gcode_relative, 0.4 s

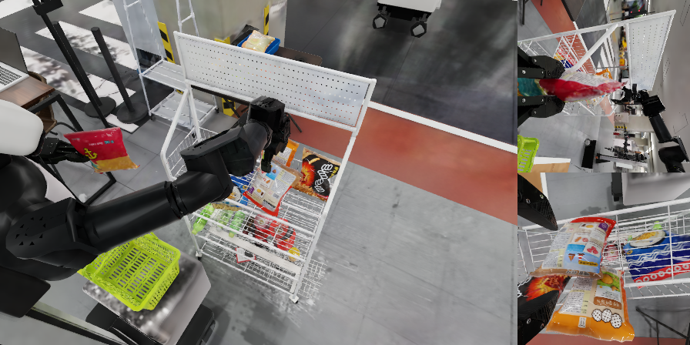R 609 -395 214, 14 -2 -99, 99 -5 14, 96. L 303 191 272, 53 -83 -18, -84 -53 -3, 16. Camera -28 -662 1043, 54 29 -79, 47 -88 0

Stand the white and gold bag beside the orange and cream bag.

T1 G91 G1 X1.7 Y0.7 Z-10.2 A0.2 B0.4 C0.4 S95.3
T2 G91 G1 X0.0 Y0.0 Z0.0 A0.0 B0.0 C0.0 S0.0
